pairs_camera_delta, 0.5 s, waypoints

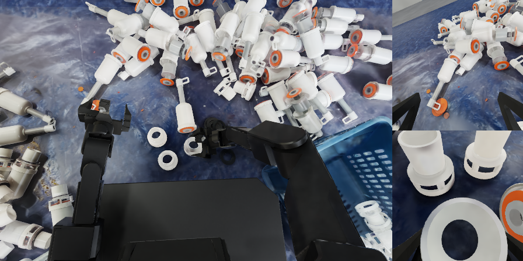R -12 64 935, -83 21 51, -9 -96 25, 79. L -278 -83 702, -6 -79 61, 94 16 30, 99. Camera 955, 5 -26 -96

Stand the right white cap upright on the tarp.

R: position x=+5 y=+3 z=+3 rotation rx=+0.1 ry=+0.5 rz=-0.2 grip=+15
